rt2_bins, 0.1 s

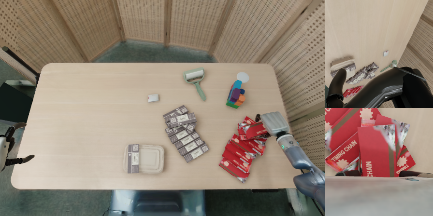R 441 -485 82, -4 17 -98, 97 24 0, 62, tips -21 88 124, -37 139 138, -41 83 88, -49 72 68, -62 80 53. L 323 440 295, 50 -48 -72, 85 13 51, 99, tips 18 66 136, 29 151 139, 31 77 82, 45 70 68, 61 81 61. Camera 223 -27 897, 36 1 -93, 2 -100 0

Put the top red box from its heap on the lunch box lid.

0 129 128 127 124 126 128 83 128 128 128 128 128 128 128 128 128 128 128 128 128 128 128 128 128 128 128 128 128 0 128 128 128 128 128 128 128 128 128 128 128 128 128 128 128
